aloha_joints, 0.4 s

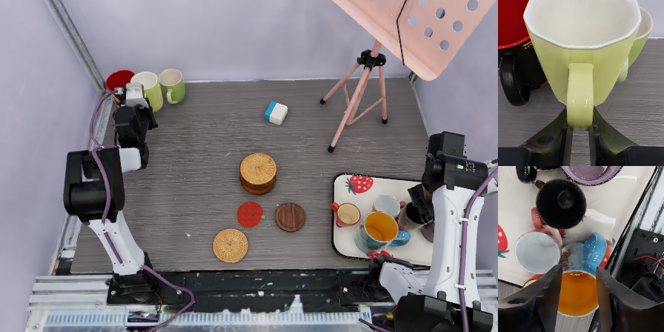R joints -17 57 66 -83 23 57, 139 -386 193, 12 -44 -89, -97 -23 -2, 34. L joints 5 109 53 46 2 1, 526 347 122, 98 5 -17, 5 -100 0, 15. Camera -172 10 951, 50 2 -86, -1 -100 -2
[0.094, 1.899, 0.933, 0.802, 0.043, 0.012, 0.17, -0.302, 0.996, 1.149, -1.457, 0.397, 0.995, 0.39]

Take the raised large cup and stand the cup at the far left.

[0.100, 1.896, 0.925, 0.832, 0.007, 0.008, 0.00, -0.537, 1.146, 1.105, -1.423, 0.451, 1.429, 0.39]
